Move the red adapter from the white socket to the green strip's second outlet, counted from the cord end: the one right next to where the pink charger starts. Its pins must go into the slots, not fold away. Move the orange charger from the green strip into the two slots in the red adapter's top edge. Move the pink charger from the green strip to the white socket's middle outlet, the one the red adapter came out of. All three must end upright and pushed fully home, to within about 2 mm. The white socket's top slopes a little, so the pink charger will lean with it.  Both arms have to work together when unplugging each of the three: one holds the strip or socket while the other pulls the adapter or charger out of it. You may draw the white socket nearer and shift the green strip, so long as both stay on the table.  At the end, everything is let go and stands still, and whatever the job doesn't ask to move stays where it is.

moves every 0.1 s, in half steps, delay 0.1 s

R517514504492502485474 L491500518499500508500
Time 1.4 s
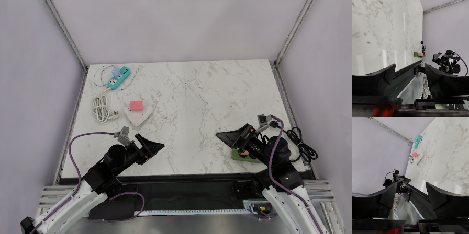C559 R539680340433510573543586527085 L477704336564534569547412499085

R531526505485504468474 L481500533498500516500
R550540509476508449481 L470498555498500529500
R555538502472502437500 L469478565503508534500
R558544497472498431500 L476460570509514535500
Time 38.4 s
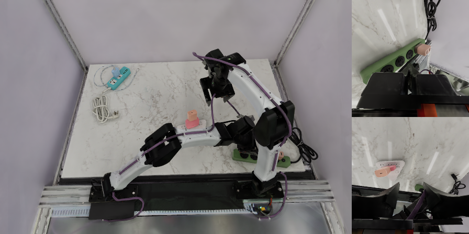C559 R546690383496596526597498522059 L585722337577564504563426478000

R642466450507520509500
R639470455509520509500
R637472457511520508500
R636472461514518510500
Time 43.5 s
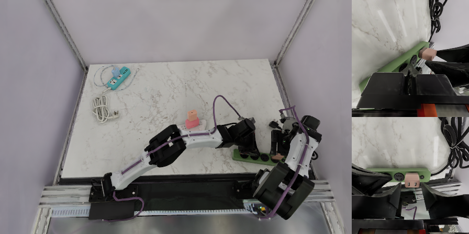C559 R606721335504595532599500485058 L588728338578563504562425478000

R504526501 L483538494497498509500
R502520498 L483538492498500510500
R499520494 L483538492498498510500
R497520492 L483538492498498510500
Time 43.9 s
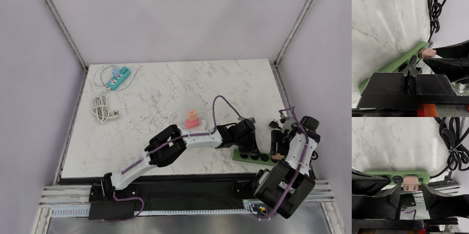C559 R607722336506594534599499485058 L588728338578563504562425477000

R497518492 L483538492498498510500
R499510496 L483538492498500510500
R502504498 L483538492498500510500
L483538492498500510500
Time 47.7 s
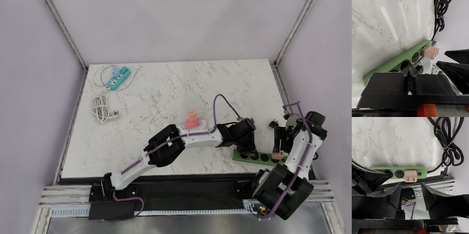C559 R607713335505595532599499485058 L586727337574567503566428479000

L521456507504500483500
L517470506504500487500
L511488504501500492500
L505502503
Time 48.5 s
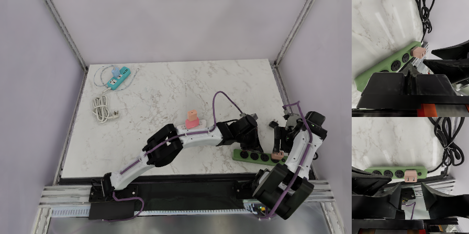C559 R606713335505595532599500485058 L589720338579561505560423477000

L498512498
L498512498
L498512498
L498512500
L498512500
L495522495499500504500
L493534491497500509500
L491546491497500509500
L489556492498500510500
R500518500 L489564492498500510500
R498538500 L487574492498500510500
R498554498 L482586491498500512500
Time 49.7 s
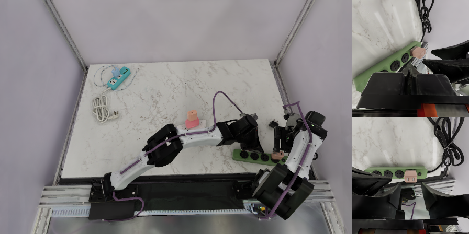C559 R607713336506594533599499485058 L589720338580560505559423477000

R493570493 L478596489496498517500
R495564493 L474600490495498519500
R497554496 L474600490495498521500
R500536498 L480576491498498514500
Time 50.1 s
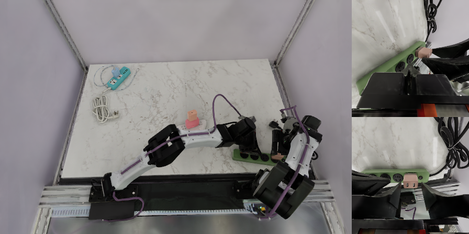C559 R607721335506594532599499485058 L588727337578563504562425478000

R497526496 L485552492500500510500
R495520495 L487540494499500508500
R493520491 L487538494500500510500
R490520487 L487540494500500510500
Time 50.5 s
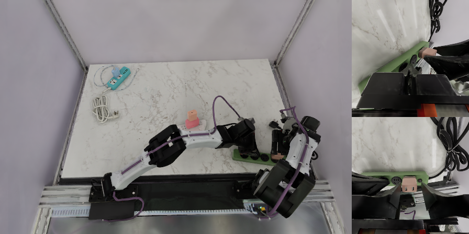C559 R608722336507594534599498485058 L588728337577563504562425479000

R490520485 L487540494500500510500
R490518487 L487538494500500510500
R495510493 L487538494500500510500
R498502498 L487538494500500510500
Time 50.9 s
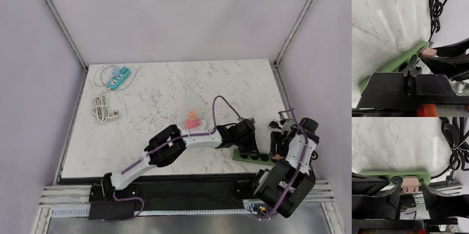C559 R606724335505595532599500485058 L588728337577563504562425479000

L487538494499500508500
L487538494499500508500
L487536494499500508500
L487536494500500510500
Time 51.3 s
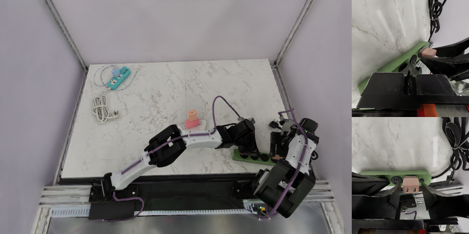C559 R606724335505595532599500485058 L588728337578562504561424478000

L485536494498500510500
L485534494498500512500
L485534494498500512500
L485534494498500512500
L485534494498500512500
L485534494498500512500
L485532494498500510500
L487530496500500510500
L487530496500500510500
L487530496500500510500
L487530496500500510500
L487530496500500510500
L487530496500500510500
L487530496500500510500
L487530496500500510500
L487530496500500510500
L487530496500500510500
R500500500502498500460 L487530496500500510500
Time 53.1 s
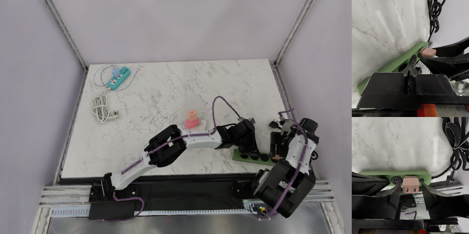C559 R606724335505595532599500485058 L588728337578562504561424478000

R500500500502498500460 L487530496500500510500
R500500500502498500460 L487530496500500510500
R500500500502498498460 L487530496500500510500
R500500500502498498460 L487530496500500510500
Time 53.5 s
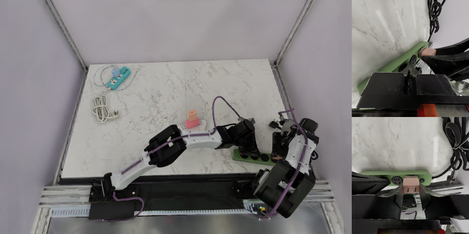C559 R606724335505594532599500485041 L588728337578562504561424478000

R500500500500498500460 L487530496500500510500
L484548500498500512500
L478566503496500515500
R503492508502498498490 L477574506496498517500
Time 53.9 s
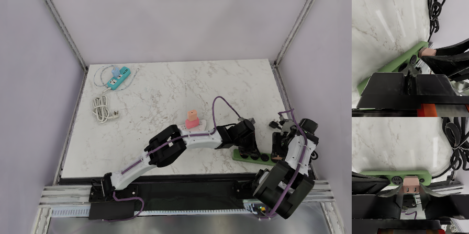C559 R606724335506594533599499485041 L588728337579562504561424478000

R506482513 L475580508497498519500
R506474513 L473580508497498519500
R508464513 L473580506497498521500
R506456513 L471580506497498521500
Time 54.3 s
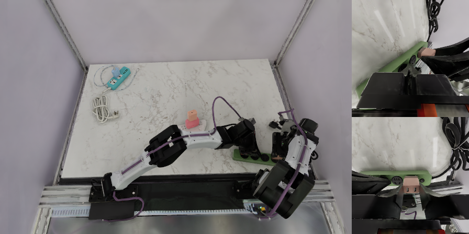C559 R607724335506595532599499485041 L589728337580560503559423477000

R506448515 L469580509497496523500
R504444514506500499490 L467580509497496523500
R500444514506500499490 L465584509498496525500
R495456509 L465578509498496525500
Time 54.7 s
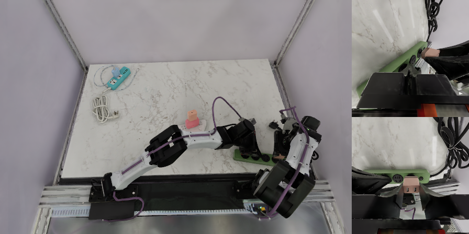C559 R608718336508594533599497485041 L590728337580559503558422477000

R485474496499500506490 L465578509498496525500
R485486494497500509490 L465580509498496525500
R490486500499500506490 L465580509498496525500
R495488505 L476544504499496518500
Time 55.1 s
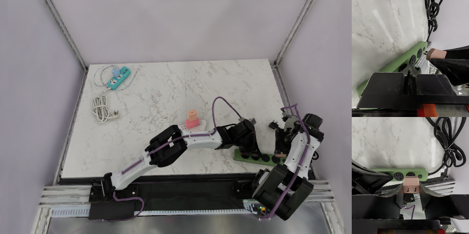C559 R607716335507594532599498485041 L590728337580559503558422477000

R495488507 L486508500500496510500
R497488507 L484510500500496510500
R497488507 L484512500500496510500
R497490507 L484512500500496510500
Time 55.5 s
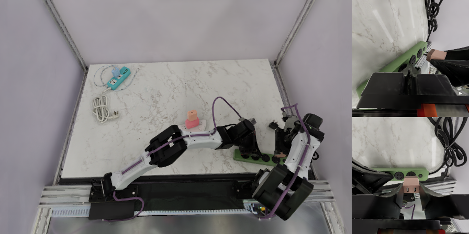C559 R607716335507594532599498485041 L590728337580559503558422477000

R497494505 L484512500500496510500
L484512500500496510500
L484512500500496510500
L484512500500496510500
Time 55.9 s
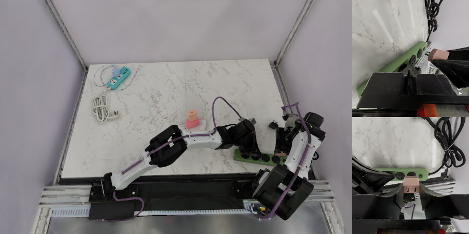C559 R607715335506594533599499486041 L590728337580559503558422477000

L484512500500496510500
L484512500500496510500
L484512500500496510500
L484512500500496510500
L484512500500496510500
L484512500500496510500
L499496504502498500500
L515480506504500489500
L524458509508500483500
L530436512509500476500
L532420511508500474500
L532406513510500474500
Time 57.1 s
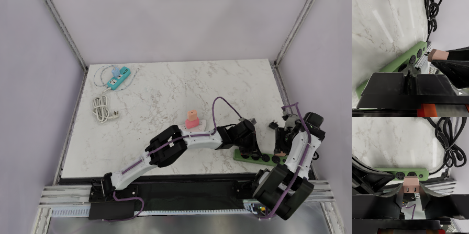C559 R606715335505594533599499485041 L590728337581559503558422477000

L530400514508500474500
L530396514508500474500
L515374516508494474500
L499352520508488474500
L462326528508474474500
L431300537506462473500
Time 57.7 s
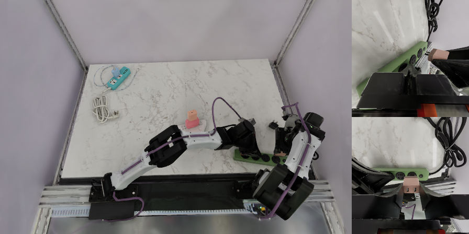C559 R606715335505594533599499485041 L587728336579562506561424478000

L404294549507448467500
L398288562508438458500
R490480501 L394298573511430452500
R476460504 L397310580514426447500
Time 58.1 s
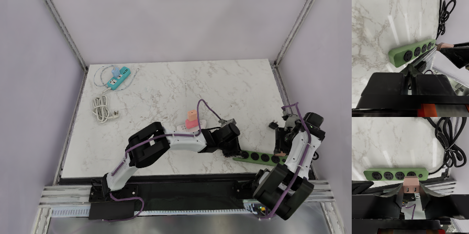C559 R606715335505594533599499486041 L562723336569569522572431493000

R440460507498502500490 L396324588514422445500
R410472503494506501490 L392334591514422445500
R386492497490510503490 L390338591514420445500
R385500491488518504490 L388342590516420447500
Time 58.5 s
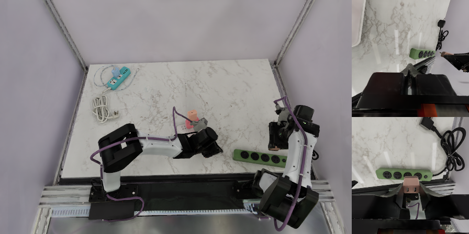C559 R593708340502593536600500494041 L538720341558568545571431513000

R398506491488526502490 L393354585516422447500
R404510496490530500490 L393374581515426449500
R439524497493530497490 L402402573513432454500
R470538500495530495490 L411424568512438458500
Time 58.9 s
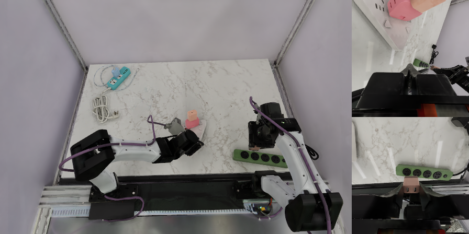C559 R574709340498595532600503496041 L518715348543563565561427531000

R500534502499528492490 L440430560512450460500
R514530502499522492490 L463428552514460459500
R516522498499512492490 L493414546514472457500
R516518498499508492490 L512404543516480457500
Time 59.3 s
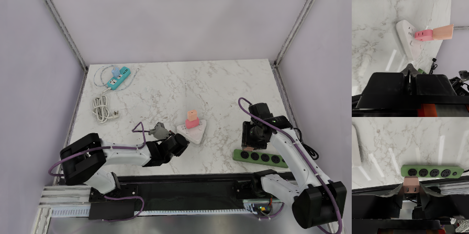C559 R572711340501595531599504486041 L505721350530564571556428541000

R516518496499506490490 L526394541518486455500
R518520495499506490490 L530392540518488457500
R515518494499504492490 L532394538518490457500
R510512497499502494490 L532394538518490457500
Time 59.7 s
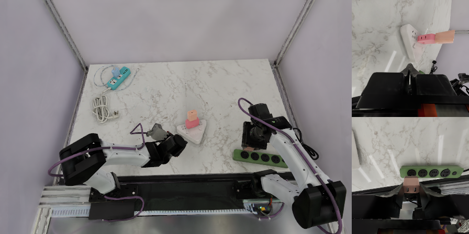C559 R574713340504595530599501484041 L504720351529563572554427542000

R506504499 L531400534516492459500
L530418526513494468500
L527444516509498478500
L522466511506500487500
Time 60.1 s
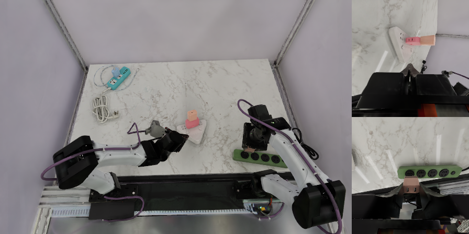C559 R575713340506595531599499483041 L507710355534554577541418539000

L515482506503500493500
L506494501
hold
L500506498
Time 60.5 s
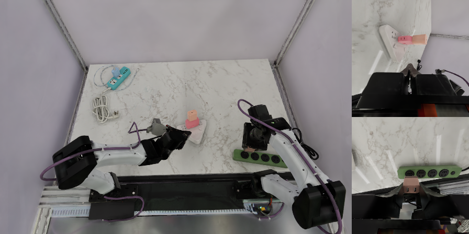C559 R575713340506595531599499483041 L509707356536551578537415538000

L499508496
L499506496
L499506496
L500506498
L498508498
L498508498
L498510498
L498508498
L498506498
hold
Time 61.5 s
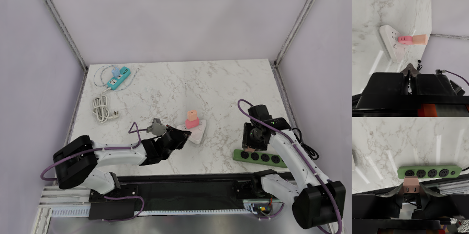C559 R575713340506595531599499483041 L509708356536552578538416538000

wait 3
R494504501498498502490
R490508503499498504490
R490512503
R491514505
R493514507
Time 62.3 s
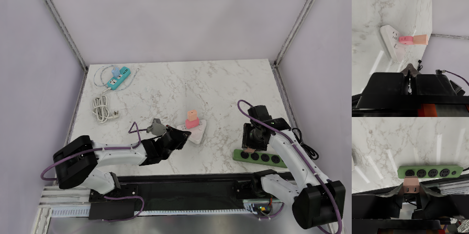C559 R574715339505595530599500483041 L509708356536552578539416539000

R493512509
R493510509
R494508511
R494506511
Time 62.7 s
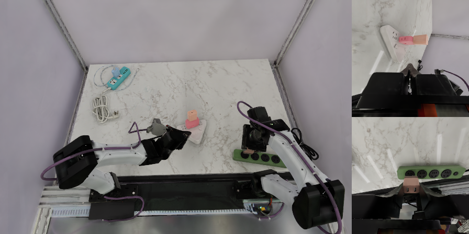C559 R574716339505595530599500483041 L509708356536552578539416539000

R493504509
R493502509
R495500509
R495500507
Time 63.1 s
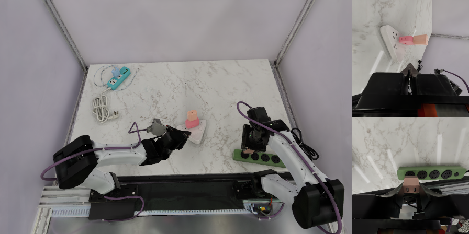C559 R574717340505595530599500483041 L509708356536552578539416539000

R495500507
R495500507
R497500505
R496500503
hold
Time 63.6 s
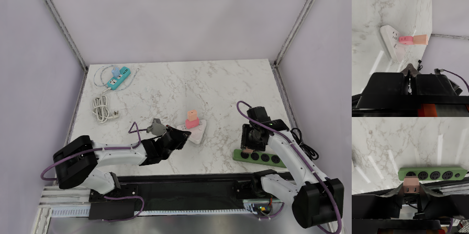C559 R574717340504595531599501483041 L509708356536552578539416539000

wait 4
R500500500
R500502502
R500504502
R500506502
R500510500
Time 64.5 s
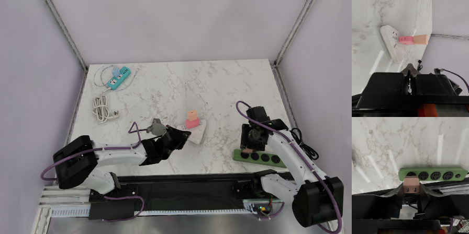C559 R573717341504595531599501484041 L509708356536552578539416539000

R500512500
R500512500
R500512500
R500510502
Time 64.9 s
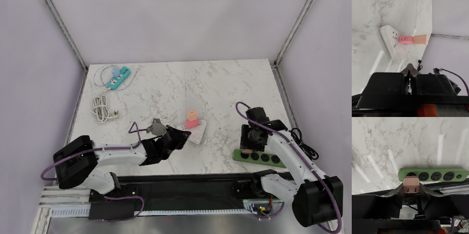C559 R573719340504595530599501484041 L509708356536552578539416539000

R500510500
R500510502
R500510502
R502512502
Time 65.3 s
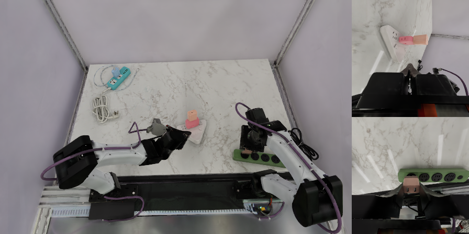C559 R573720340504595530599501484041 L509708356536552578539416539000

R502512502
R502510500
R500506500
hold
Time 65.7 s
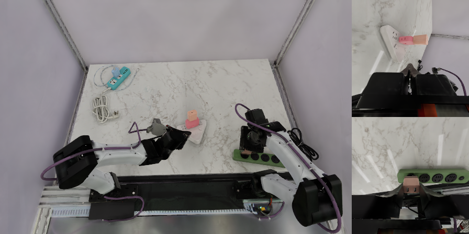C559 R573721340504595530599501484041 L509708356536552578539416539000

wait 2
R500508500
R502512500504502499490
R501518496502502500490
R503518493
R504522487496502499490
